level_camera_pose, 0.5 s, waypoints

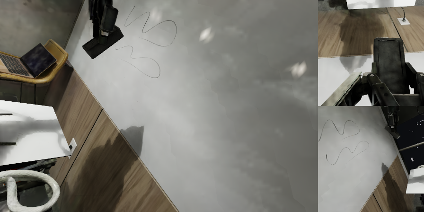R -210 17 441, 19 94 30, -75 -6 66, 46. Camera 464, 15 22 96, 84 -54 0
R447504360519594530425494566046

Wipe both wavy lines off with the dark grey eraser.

R446468362545557568418497557006
